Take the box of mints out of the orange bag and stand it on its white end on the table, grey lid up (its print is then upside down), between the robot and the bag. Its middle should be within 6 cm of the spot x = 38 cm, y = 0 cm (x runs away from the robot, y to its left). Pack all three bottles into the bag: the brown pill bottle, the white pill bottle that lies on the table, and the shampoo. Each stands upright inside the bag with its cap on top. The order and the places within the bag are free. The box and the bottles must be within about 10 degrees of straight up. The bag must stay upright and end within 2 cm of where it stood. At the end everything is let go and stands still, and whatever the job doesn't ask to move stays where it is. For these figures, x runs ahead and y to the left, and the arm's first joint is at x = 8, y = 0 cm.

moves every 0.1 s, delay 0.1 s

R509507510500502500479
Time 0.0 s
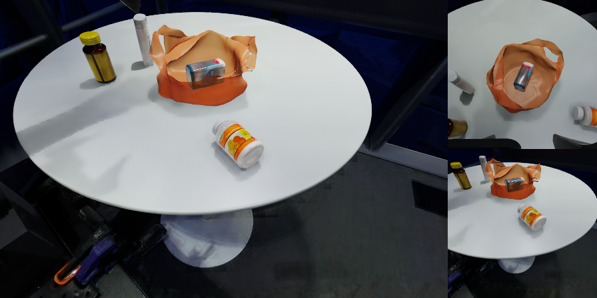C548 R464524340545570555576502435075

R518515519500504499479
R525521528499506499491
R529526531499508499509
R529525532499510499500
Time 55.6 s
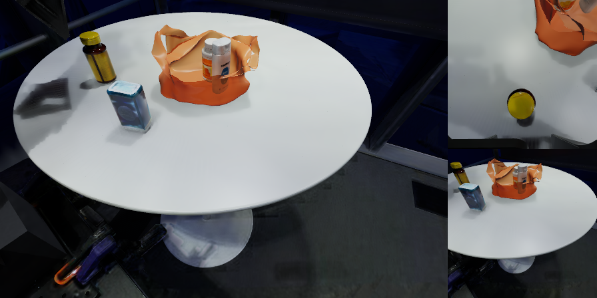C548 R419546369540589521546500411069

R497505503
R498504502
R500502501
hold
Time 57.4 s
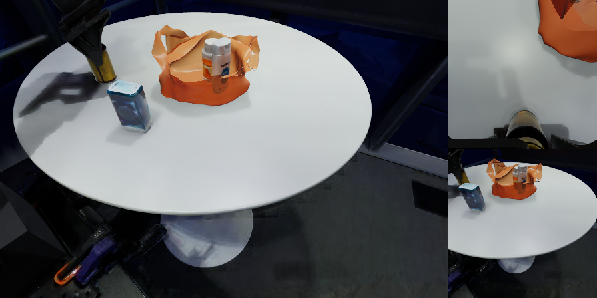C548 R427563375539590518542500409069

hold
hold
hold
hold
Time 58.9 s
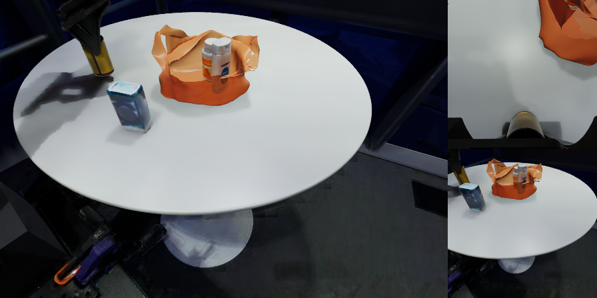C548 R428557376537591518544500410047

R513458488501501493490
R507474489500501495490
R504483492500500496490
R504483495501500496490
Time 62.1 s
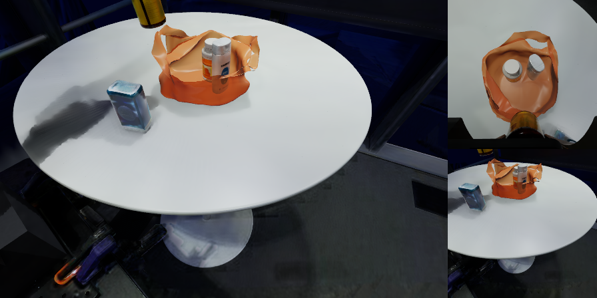C548 R468525362554583514529497404047

R528518505501501503490
R532527507501502505490
R525522507502501504490
R522525506502502505490
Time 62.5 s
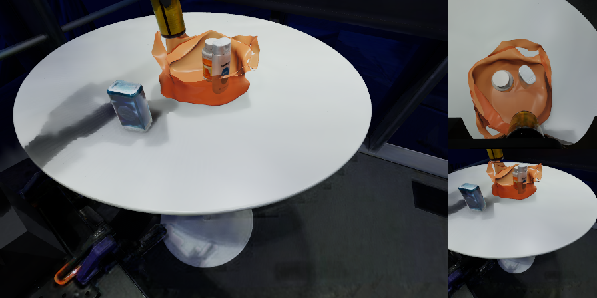C548 R477530361552585511525497403047

R517527509503502506490
R517537511502503508490
R512533510502502507490
R508535508502503507490
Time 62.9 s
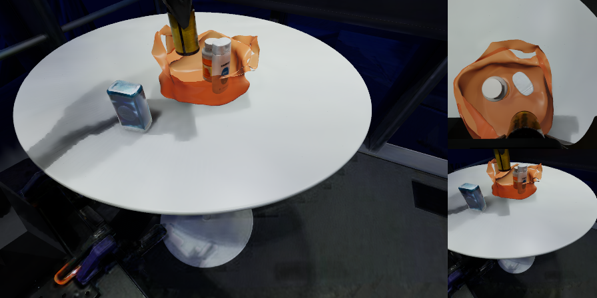C548 R483539361548588508522497402047

R504534507503503505490
R501538506503503506490
R499540505501503506490
R500536505501503505490
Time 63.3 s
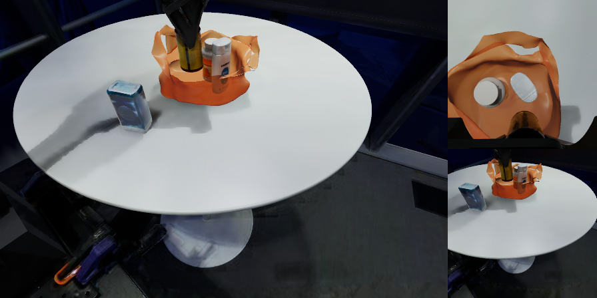C548 R484548362544590507520498402047

R501530505502503503490
R500526504503502502490
R500524503502502502490
R500521503502501502490
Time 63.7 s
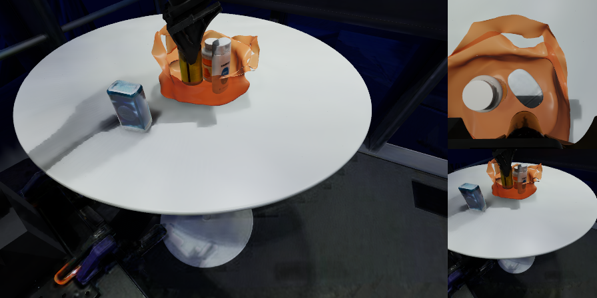C548 R484556362542590506519498402047

R501517503502501502490
R500517503502501502490
R499519501
R499521500
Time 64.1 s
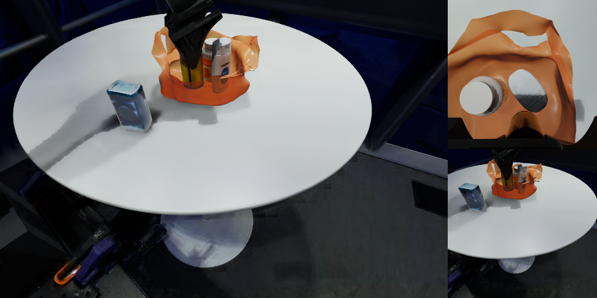C548 R484558363543590507519499402047

R498519500
R499516500
R499513500
R498512500
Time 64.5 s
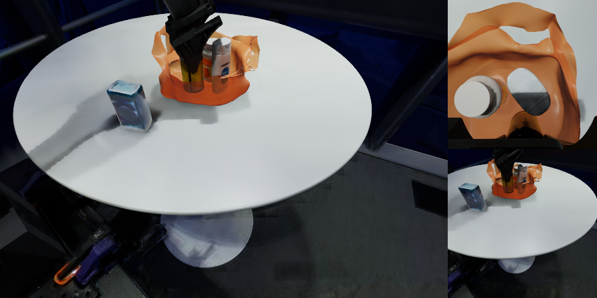C548 R485560363543590507519499402047

R498512499
R497512499
R497510499
R498506500
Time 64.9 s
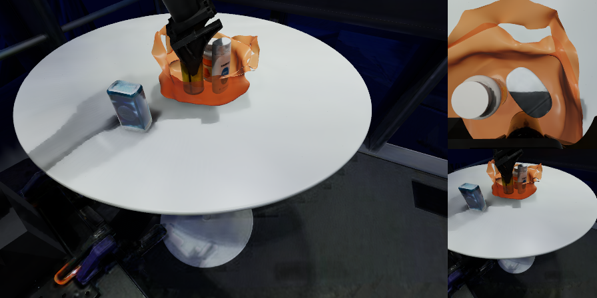C548 R484562362542591507519499402047

R499502501
hold
hold
hold
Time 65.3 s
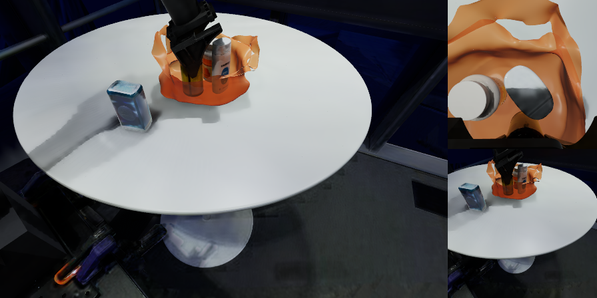C548 R484563363541591507518500402047

hold
R499501499500500500518
R500501499500500500518
R499501499500500500516
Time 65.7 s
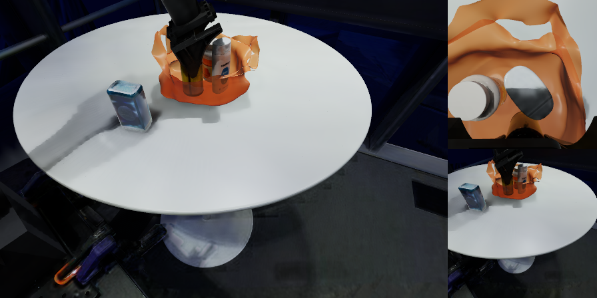C548 R484563363541591508518500402057

hold
R501498500
R501498500
R501498500
R496487499
R492476498
R488464497
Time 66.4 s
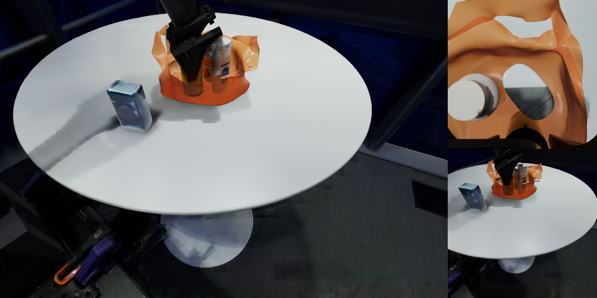C548 R484564362540591507518500402064

R486452497501499500500
R485438499503499499500
R483430499503498499500
R481435498502499498500
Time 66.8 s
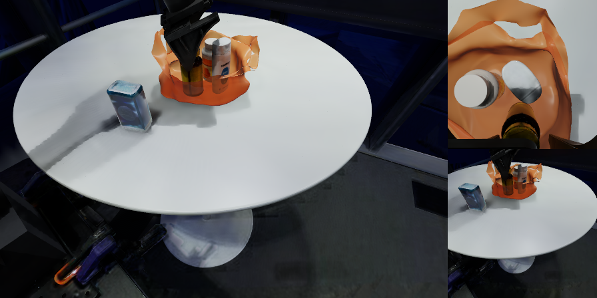C548 R482555361539592506517499401064

R479444495500500498500
R481464492
R485478492
R491486492
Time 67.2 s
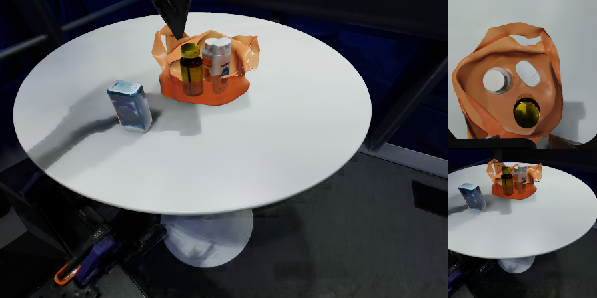C548 R478542362540591508517501402064

R495486494
R497486496
R497485497
R498485499
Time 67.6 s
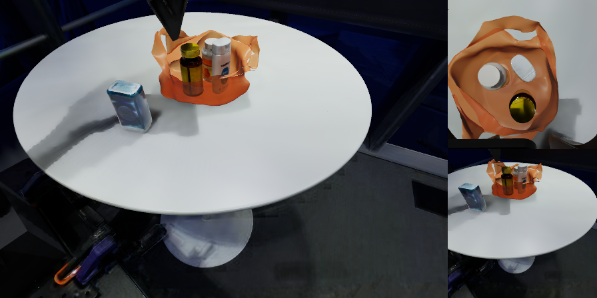C548 R477542361539592506517499401064

R498487501502500498500
R499491501
R500497500
R500502500
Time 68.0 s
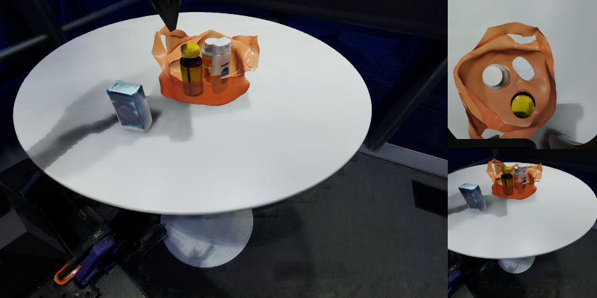C548 R476538361541591507517500401064

R501503500
R501503500
R501503501
R501503501
R501503501
R501504500
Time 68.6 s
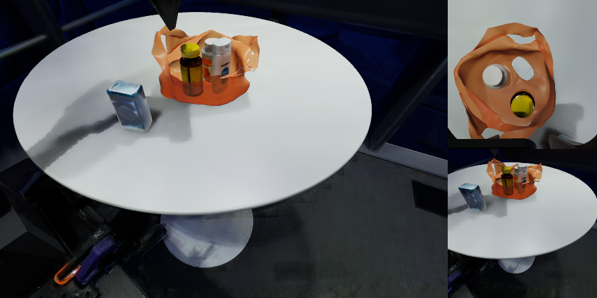C548 R476537361541591507517501401064

R500504500
R500504500
R500504500
R500504500
R500504500
R500504500
R500504500
R500504500
R500503500
hold
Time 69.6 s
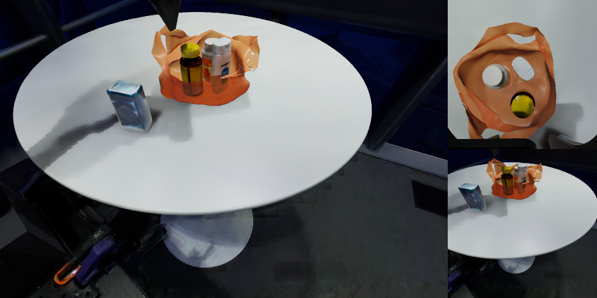C548 R476538361541591507517500401064

hold
hold
hold
hold
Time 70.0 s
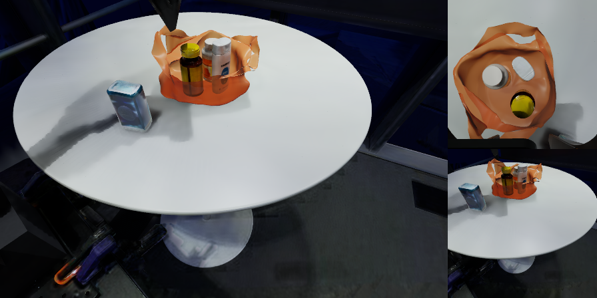C548 R476538361541591507517500401064

done
